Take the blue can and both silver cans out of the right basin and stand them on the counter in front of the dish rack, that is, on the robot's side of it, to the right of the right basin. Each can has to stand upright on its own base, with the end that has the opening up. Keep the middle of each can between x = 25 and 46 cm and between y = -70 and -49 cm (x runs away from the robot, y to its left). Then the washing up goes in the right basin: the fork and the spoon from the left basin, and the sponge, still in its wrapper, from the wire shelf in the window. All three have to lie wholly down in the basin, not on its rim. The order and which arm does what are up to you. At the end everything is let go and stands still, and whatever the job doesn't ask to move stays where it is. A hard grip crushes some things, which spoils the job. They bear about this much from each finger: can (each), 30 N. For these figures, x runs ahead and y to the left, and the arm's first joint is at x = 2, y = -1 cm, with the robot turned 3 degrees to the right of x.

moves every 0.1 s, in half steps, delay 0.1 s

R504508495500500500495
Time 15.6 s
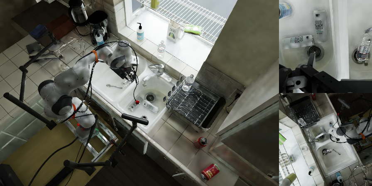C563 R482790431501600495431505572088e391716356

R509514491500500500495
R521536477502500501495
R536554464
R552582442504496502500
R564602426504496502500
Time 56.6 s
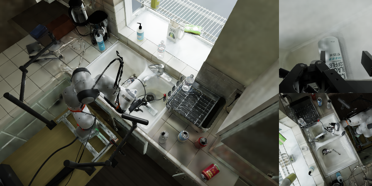C563 R517863395564575480427551455059e426720376

hold
R501502507500496504517
R502502514499494508517
R507504538496484518516
R512506560496476529500
R523514580497468536500
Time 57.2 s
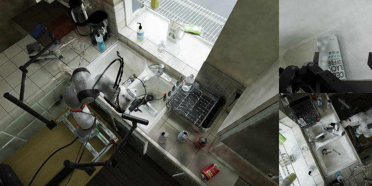C563 R516863397561577481426547452075e426720376

R532524591497464540500
R538552576498466534500
R541576560498472530500
R545608537500482520500
R547630521502488516500
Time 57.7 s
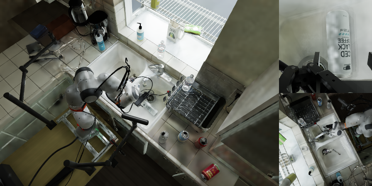C563 R518865410549587489429532437075e431723379

R549632513502494510500
R550630507503498508500
R543612506504498506500
R538596508506498507500
R528574510506498505500
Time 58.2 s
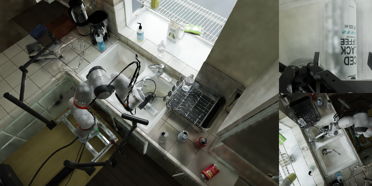C563 R523881410546588489430528434075e445732388

R522558510506498505500
R516542509506498505500
R509532509505500504500
R506526507505500504500
R504526506505500504500
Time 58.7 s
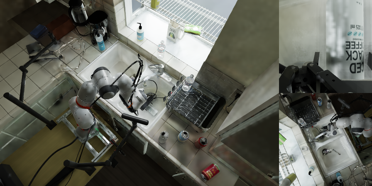C563 R526888411546588490430529434075e450737390

R505526504505500504500
R505526504505500504500
R505524504504500506500
R505520504
R504514502
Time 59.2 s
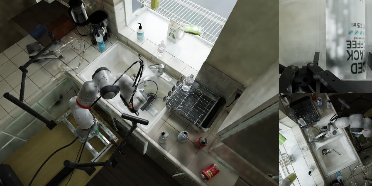C563 R527890411545589491430529435075e452739390

R502506501
hold
R497494501
R498492499
R498492499
R498492499
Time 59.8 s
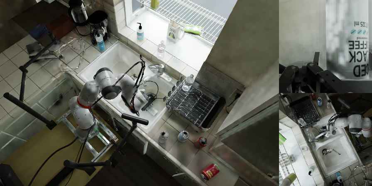C563 R527892412544590492430528435075e453741391

R498494499
R496494498
R496494498
R496494498
R496494498498498499483
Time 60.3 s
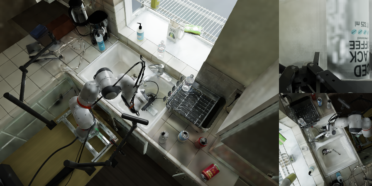C563 R527892412544590491429528435075e453741391

R496494498500500500483
R495494498500500500484
R495496498
R495492498
R495486498
